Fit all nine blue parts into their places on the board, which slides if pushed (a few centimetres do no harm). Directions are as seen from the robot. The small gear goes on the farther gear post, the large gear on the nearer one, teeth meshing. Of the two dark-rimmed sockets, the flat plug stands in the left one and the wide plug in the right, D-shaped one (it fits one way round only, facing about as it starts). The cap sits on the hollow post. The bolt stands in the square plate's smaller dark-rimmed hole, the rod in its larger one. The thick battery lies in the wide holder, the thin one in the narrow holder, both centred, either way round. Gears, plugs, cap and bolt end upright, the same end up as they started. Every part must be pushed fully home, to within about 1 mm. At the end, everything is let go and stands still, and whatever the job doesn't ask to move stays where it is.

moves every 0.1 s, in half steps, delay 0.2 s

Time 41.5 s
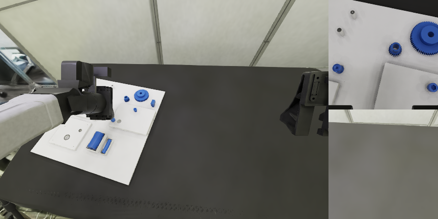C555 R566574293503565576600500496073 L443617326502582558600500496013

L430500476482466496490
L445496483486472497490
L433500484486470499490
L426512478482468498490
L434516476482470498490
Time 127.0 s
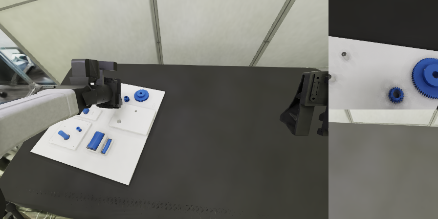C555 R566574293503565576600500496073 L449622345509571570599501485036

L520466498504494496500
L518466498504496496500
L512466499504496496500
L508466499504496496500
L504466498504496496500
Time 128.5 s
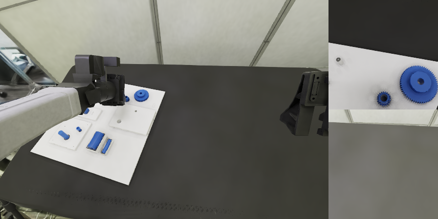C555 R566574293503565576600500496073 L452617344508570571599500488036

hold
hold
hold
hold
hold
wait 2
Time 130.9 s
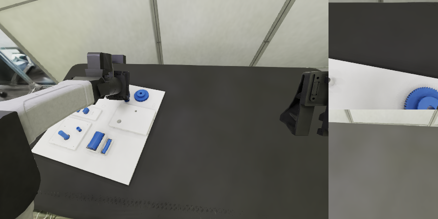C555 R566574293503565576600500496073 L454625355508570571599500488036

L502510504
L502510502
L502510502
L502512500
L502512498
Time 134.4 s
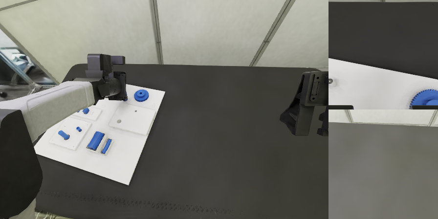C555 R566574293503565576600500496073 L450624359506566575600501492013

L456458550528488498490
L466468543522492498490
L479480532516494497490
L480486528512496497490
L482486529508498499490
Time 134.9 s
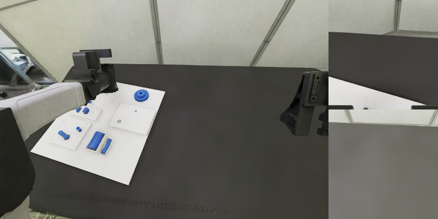C555 R566574293503565576600500496073 L442619366500555583600501499013

L479484530508498499490
L477480530508498499490
L480482526506498499490
L480484524
L484488521
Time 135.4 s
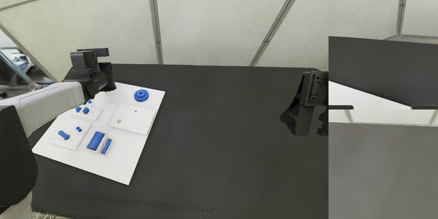C555 R566574293503565576600500496073 L439619369498553585600501501013

L489492513
L491494509
L493496507
L495496508
L495496508
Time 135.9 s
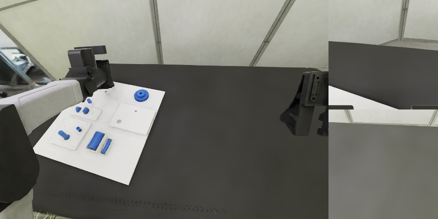C555 R566574293503565576600500496073 L437618371498552585600501502013

L493494507
L496494506
L496496502
hold
hold
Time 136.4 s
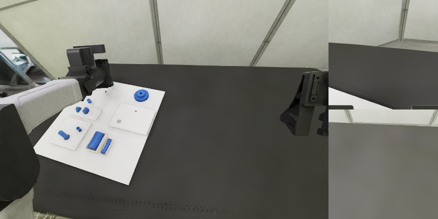C555 R566574293503565576600500496073 L436617372498552585600501502013

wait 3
L502504500
L500510500
L500514500
L500518500498500500490
L502520502
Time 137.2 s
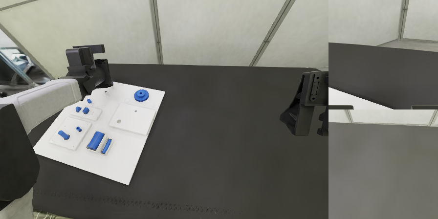C555 R566574293503565576600500496073 L437618371498552585600501501013

L500520502
L500516502500500500490
L500512502
L502508502
L500508502
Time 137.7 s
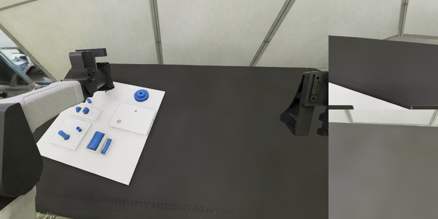C555 R566574293503565576600500496073 L437622371499555584600501501013

L500508504
L500510504
L499512506
L499510506
L501512506
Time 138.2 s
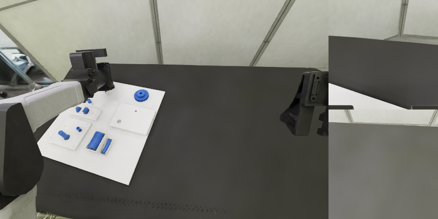C555 R566574293503565576600500496073 L437622371499554584600501501013

L500512504
L500514504
L500514502
L500512500
L500512500
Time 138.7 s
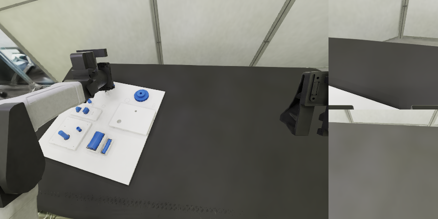C555 R566574293503565576600500496073 L437622372499553585600501501013

L500510500
L502508500
L500506498
L500504498
L500504498
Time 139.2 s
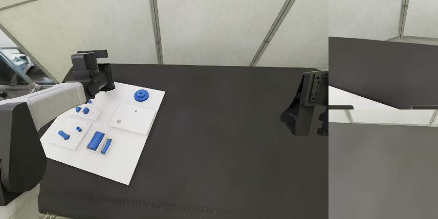C555 R566574293503565576600500496073 L437623373499553585600501501013

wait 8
L500510498496500500490
L500516496494500499490
L500520496488500499490
L501522492484500501490
L501520490480500500490
L501520490478500500490
L501518488478500500490
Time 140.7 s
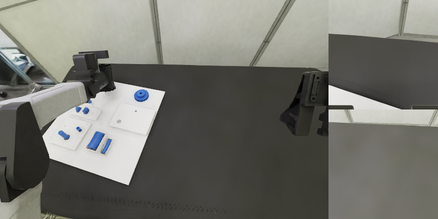C555 R566574293503565576600500496073 L436625373499556583600501501013

L501518488478500500490
L501516486478500500490
L501518486476500500490
L501512492480500500490
L500504500486500499490
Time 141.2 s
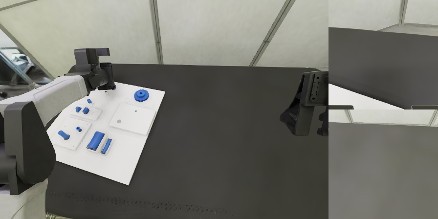C555 R566574293503565576600500496073 L436626374499563578600501501013

L502504498490500499490
L502504498494500499490
L500504498
hold
L500504498
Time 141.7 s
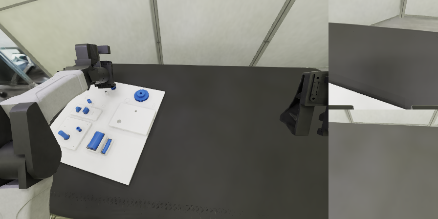C555 R566574293503565576600500496073 L436626374499566575600501501013

L502504498
L500504498
L500504498
hold
hold
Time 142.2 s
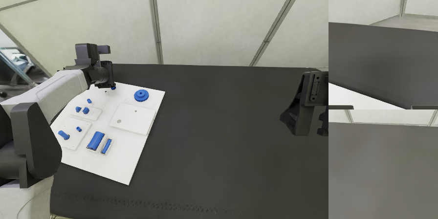C555 R566574293503565576600500496073 L436626374499567574600501501013

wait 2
L502502498
L502500500500500500519
L500496502500500500519
L502496502500500500520
L499488506
L501474510508500501500
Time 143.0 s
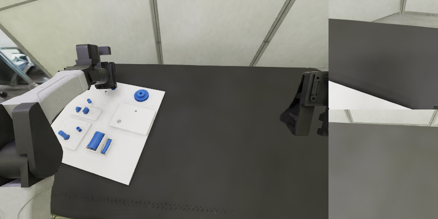C555 R566574293503565576600500496073 L437629373499569572600501501033

L501474510508500501500
L501474512508500501500
L501464510508500501500
L501454508508500501500
L501438508508500501500
L499422508508500501500
L521414492504506500518
L543414472498514502518
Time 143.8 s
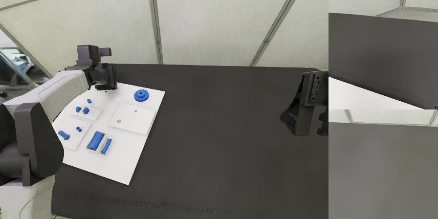C555 R566574293503565576600500496073 L437627373499570571600501501037

L541424467498512502508
L558426459496520502500
L566432451492526501500
L561444447490526503500
L561456441490524503500
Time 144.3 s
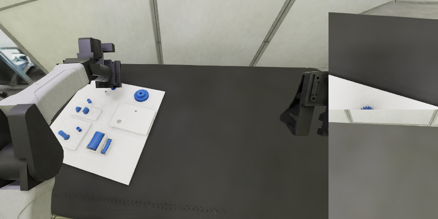C555 R566574293503565576600500496073 L444622367504575566600500494050

L564462437492522503500
L564464435494520503500
L550458454498516502500
L541454467506510501500
L532452475510506501500
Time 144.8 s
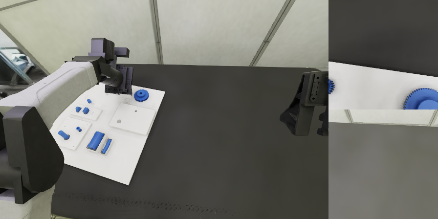C555 R566574293503565576600500496073 L458624355511582555598499480050

L528454476510502501500
L525448488514500499500
L522446498518498500500
L518446502518498500500
L516446505518498500500
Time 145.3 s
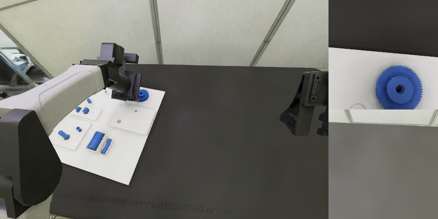C555 R566574293503565576600500496073 L463625348513584552598499478050

L513446507518498500500
L512448505518498500500
L514446503518498500500
L514446505516498499500
L509446509516498499500
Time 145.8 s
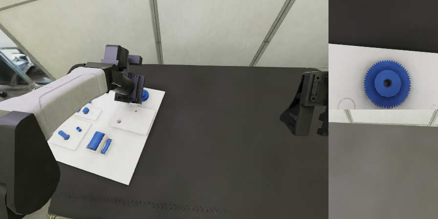C555 R566574293503565576600500496073 L465625346513584552598499478050

L505446512516498499500
L501446514516498499500
L499446514518498500500
L499446514518498500500
L499448514516498499500
L501450514516498499500
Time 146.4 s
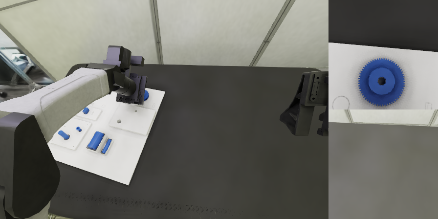C555 R566574293503565576600500496073 L466624345513584553598499478050

L503466512512500499500
L501486506
L502506498
L499518492
L499518492494500501500
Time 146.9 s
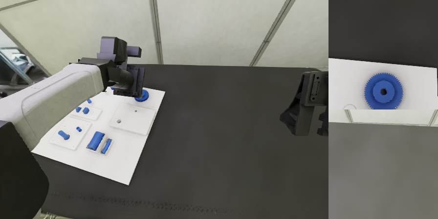C555 R566574293503565576600500496073 L467616348513578561598500479050

L499514494
L500510496
L500510496
L500510496
L500510496
L498508498
L498508500
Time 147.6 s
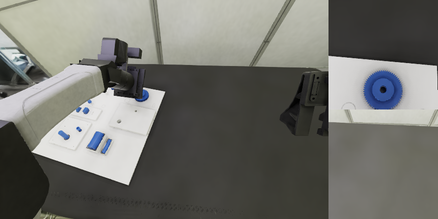C555 R566574293503565576600500496073 L467617348513579560598500479050

L500506500
L500506502
L500504502
L500500504
L500496504
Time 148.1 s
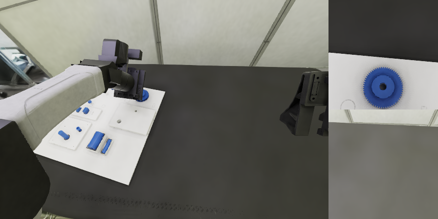C555 R566574293503565576600500496073 L466618347513580558598500479050

L500496504
L500496504
L500496504
L500496504
hold
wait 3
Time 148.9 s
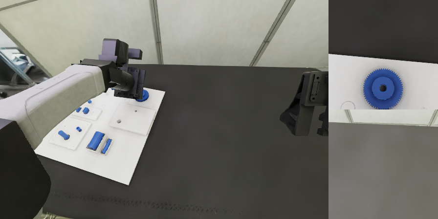C555 R566574293503565576600500496073 L467617347513580559598500479050

hold
L502500500
L502500500
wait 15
L506502523
L510504543
L509506541
L506520529
L505528514
L504530518
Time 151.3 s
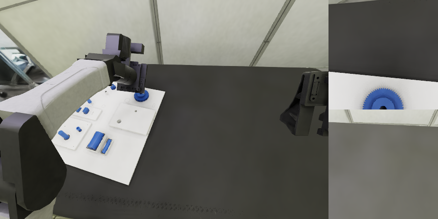C555 R566574293503565576600500496073 L468618355513579561598500479050

L505528516
L503522510
L501518506
L502516502
L500518502
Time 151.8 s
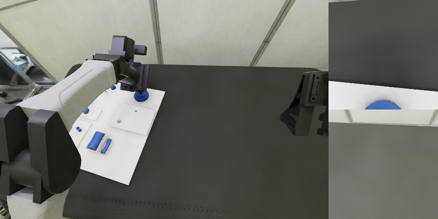C555 R566574293503565576600500496073 L469622359513580559598500479050

L502520502
L502520504
L502514504
L501508506
L501502506
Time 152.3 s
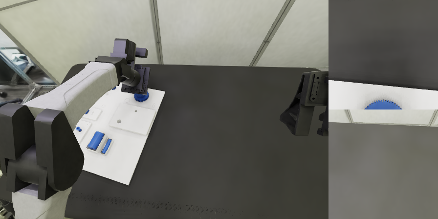C555 R566574293503565576600500496073 L469626359512581558598500479050

L501502506
L501502506
L501502506
L502502504
L502504502
L500506498
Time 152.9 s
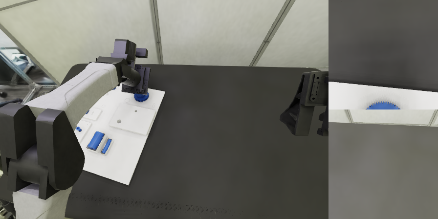C555 R566574293503565576600500496073 L469625360513580559598500479050

L500506498
L500508496
L498508496
L498506496
L498506496
L500504496
L500504496
hold
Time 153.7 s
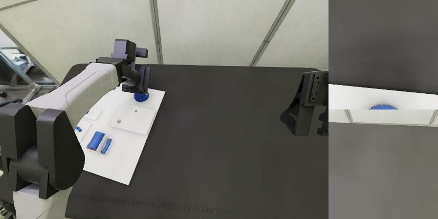C555 R566574293503565576600500496073 L469626360513580559598500479050

hold
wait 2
L500500498500500500460
L500500498500500500460
L500498500500500500464
L500498500500500500471
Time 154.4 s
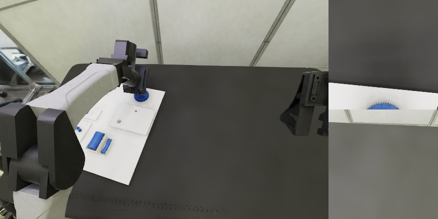C555 R566574293503565576600500496073 L469626360512580559598500479030

L500498500500500500471
L502498500500500500471
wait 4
L502478498
L500458498
L476446500504496498490
L453436508512490499490
L425438510518482498490
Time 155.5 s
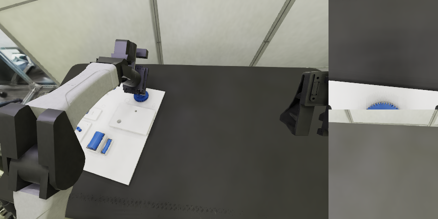C555 R566574293503565576600500496073 L469625359512581558598500479030

L404428516526474496490
L411422527530476497490
L411422537536474497490
L414424539540474497490
L429430532536478499490
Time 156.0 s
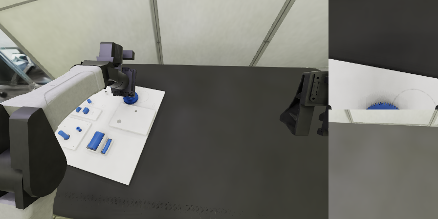C555 R566574293503565576600500496073 L455624357505579561600501491030

L429430534534482499490
L429430538532486499490
L429432534528488498490
L435434529526490500490
L454434524522494500490
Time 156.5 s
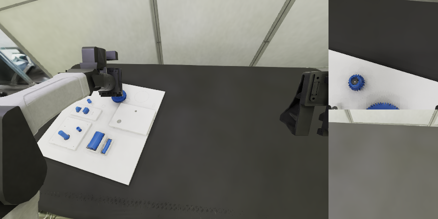C555 R566574293503565576600500496073 L443624359499573568600501501030

L464438519520498502490
L470440518518500502490
L466442519518500502490
L462444519518500502490
L458444519518498504490
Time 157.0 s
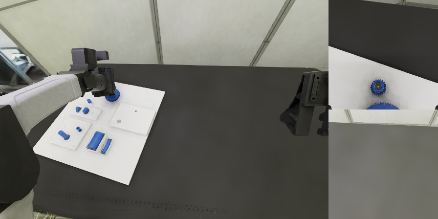C555 R566574293503565576600500496073 L438624360498572570600499503030

L452446520518498506490
L448446520518496506490
L448446520517496508490
L448446520517494508490
L448446520517494510490
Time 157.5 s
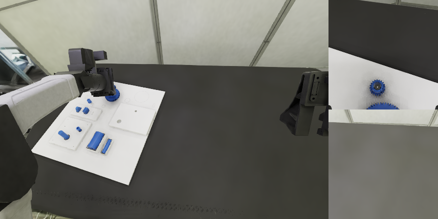C555 R566574293503565576600500496073 L438624360502571570600496501030

L448446520517492510490
L450446520517492510490
L450446520517492511490
L450448520517492511490
L452448518517492511490
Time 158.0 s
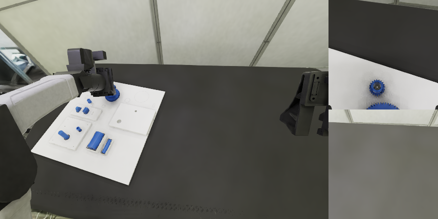C555 R566574293503565576600500496073 L438624360503571570600495500030

L454450518515490509490
L456454518515490509490
L458462521513488509490
L497488508
L556520497493512491490
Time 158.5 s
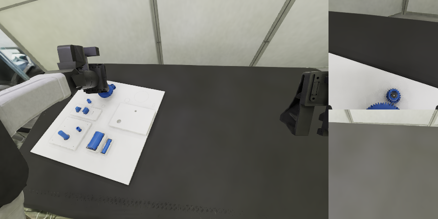C555 R566574293503565576600500496073 L424615363491563577600503509030

L585536491487520489490
L573536490487518487490
L537534487487510489490
L505530488491502491490
L485526493492496495490
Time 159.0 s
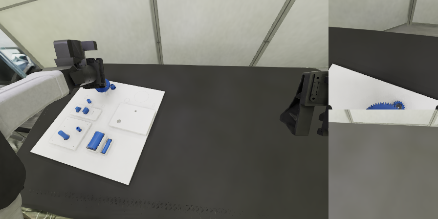C555 R566574293503565576600500496073 L433614364497563577600502502030

L484524495494496497490
L492520495
L504510498
L506500501
L506496503
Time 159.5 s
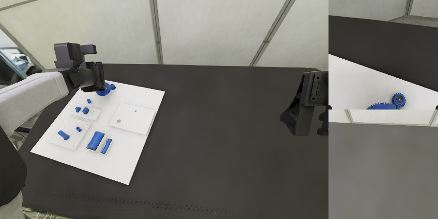C555 R566574293503565576600500496073 L430618362496566575600501505030

L504496502
L502496502
L500496502
L500496502
L500496502
L500496502
L500496502
L500496502
L500496502
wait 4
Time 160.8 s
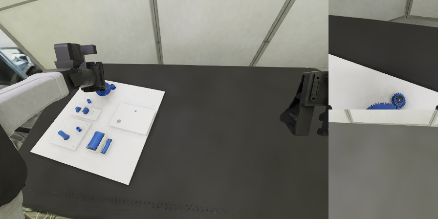C555 R566574293503565576600500496073 L430617363496566575600501505030

L500504500500502502490
L502508500498504502490
L502514498498506502490
L502520498496510502490
L502524498496508502490
L502530498496506502490
L500532498494504501490
L498538496492504501490
L499538494492504501490
L498534496494504501490
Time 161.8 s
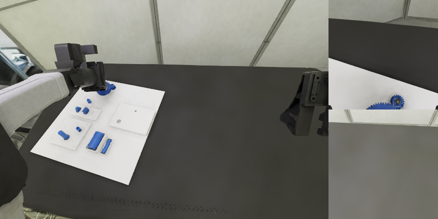C555 R566574293503565576600500496073 L431618363497566575600501502030

L500528496
L500526498
L500528498
L498530500494502499490
L500530500494502499490
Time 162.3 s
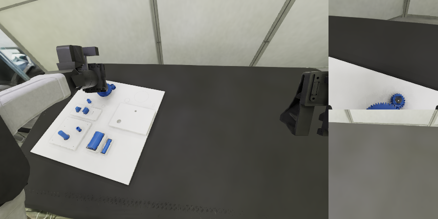C555 R566574293503565576600500496073 L431620363498566575600501502030

L500526500
L500520502
L500516504
L500514504
L500514504
